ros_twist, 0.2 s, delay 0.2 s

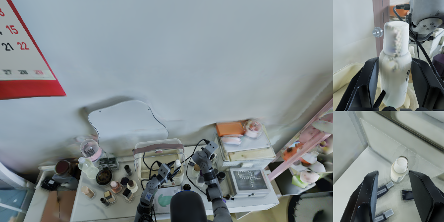R 399 -209 154, 46 -60 -65, -81 -59 -3, 35. L 311 6 224, 62 -79 -6, -79 -62 0, 34. Camera -64 76 1107, 65 -4 -76, -7 -100 -1

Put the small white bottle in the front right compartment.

right_twist: {linear: {x: 0.002, y: 0.002, z: 0.000}, angular: {x: -0.01, y: -0.02, z: 0.01}}
right_gripper: {position: 0.036}
left_twist: {linear: {x: 0.000, y: 0.000, z: 0.000}, angular: {x: 0.00, y: 0.00, z: 0.00}}
left_gripper: {position: 0.000}
